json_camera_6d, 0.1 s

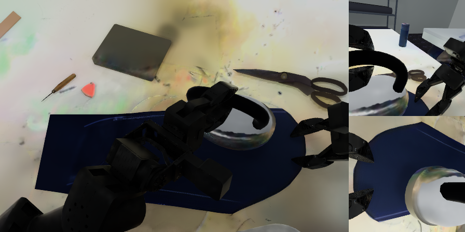R 281 74 833, -54 24 81, 6 -94 32, 51. L 112 -39 695, 69 -44 58, -7 75 65, 28. Camera 849, -14 -34 -93
{"right": {"position": [0.281, 0.074, 0.833], "rotation": [-0.841, -0.219, -0.494, 0.056, -0.945, 0.324], "gripper": 0.051}, "left": {"position": [0.112, -0.039, 0.695], "rotation": [0.721, 0.491, -0.488, -0.071, 0.753, 0.654], "gripper": 0.028}}

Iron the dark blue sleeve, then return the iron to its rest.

{"right": {"position": [0.283, 0.076, 0.837], "rotation": [-0.845, -0.227, -0.484, 0.064, -0.941, 0.331], "gripper": 0.050}, "left": {"position": [0.124, -0.025, 0.713], "rotation": [0.728, 0.493, -0.476, -0.068, 0.744, 0.665], "gripper": 0.000}}
